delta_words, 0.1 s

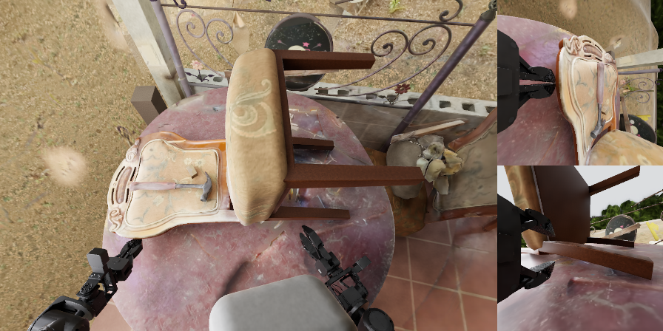R 145 885 191, -49 16 86, -2 98 -19, 64. L -486 904 168, 9 60 79, 99 0 -11, 0. Camera 960, -6 88 47, 100 6 0

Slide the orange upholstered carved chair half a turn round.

R left 5 away 5 tipaway 0 open 1 L left 5 up 9 away 27 tipaway 1 cw 1
